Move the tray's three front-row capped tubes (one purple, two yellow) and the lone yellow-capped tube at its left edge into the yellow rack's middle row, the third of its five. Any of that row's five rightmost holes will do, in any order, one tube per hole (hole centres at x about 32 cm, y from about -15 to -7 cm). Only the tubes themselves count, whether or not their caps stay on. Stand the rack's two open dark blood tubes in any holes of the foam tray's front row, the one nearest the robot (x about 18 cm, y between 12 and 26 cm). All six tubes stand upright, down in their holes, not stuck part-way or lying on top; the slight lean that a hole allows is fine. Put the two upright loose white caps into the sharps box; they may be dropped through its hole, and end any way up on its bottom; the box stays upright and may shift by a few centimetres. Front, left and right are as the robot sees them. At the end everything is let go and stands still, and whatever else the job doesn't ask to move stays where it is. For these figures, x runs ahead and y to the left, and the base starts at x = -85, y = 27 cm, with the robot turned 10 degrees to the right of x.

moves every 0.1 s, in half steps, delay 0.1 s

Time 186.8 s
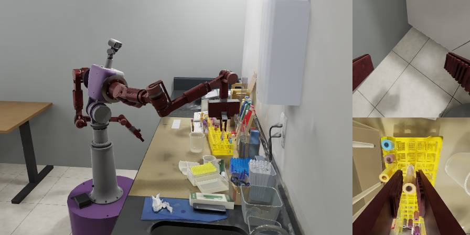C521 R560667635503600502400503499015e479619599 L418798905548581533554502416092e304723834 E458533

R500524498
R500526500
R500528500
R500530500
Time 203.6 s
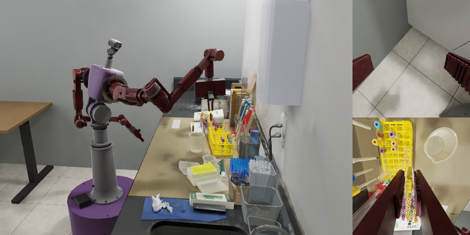C521 R544642649507600500400507499011e481615601 L418798905548581533554502416092e304723834 E458533

hold
R504500514e502494504
R506502550498502496490e510474513
R504508598495500493490e519452526
R495520640495498495504e529434541
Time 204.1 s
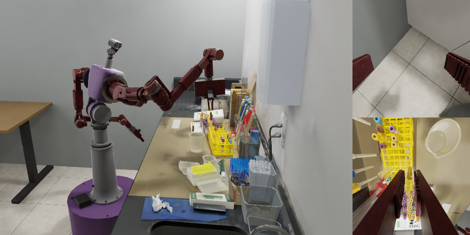C521 R545642659510599499401510501010e483609604 L419798905548581533554502416092e304723834 E458533

R476538664e537424554
R450558671498500504490e540426564
R429572660499500510490e541434570
R417576633500500514504e538448566
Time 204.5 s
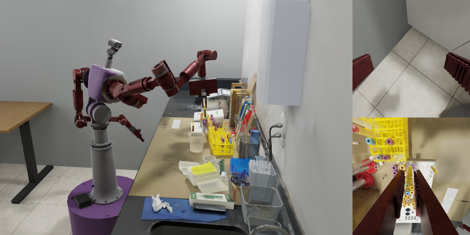C521 R537651690509600498400509502010e489597613 L419798905548581533554502416092e304723834 E458533

R423564596499502512500e529464555
R448542555499502508490e518478534
R480516520e508492515
R496504504500500502504
